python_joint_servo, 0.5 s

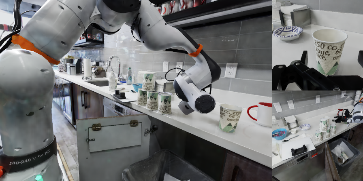R joints 5 36 -26 -109 124 108 39, 758 -57 112, 81 58 -14, 58 -81 -1, 88. Camera 4 -441 297, 63 75 -21, 77 -64 3
arm.servo_j([0.084, 0.636, -0.445, -1.906, 2.169, 1.888, 0.681])
arm.gripper.move(0.088)

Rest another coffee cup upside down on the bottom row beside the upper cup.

arm.servo_j([0.109, 0.813, -0.366, -1.688, 2.324, 2.018, 0.671])
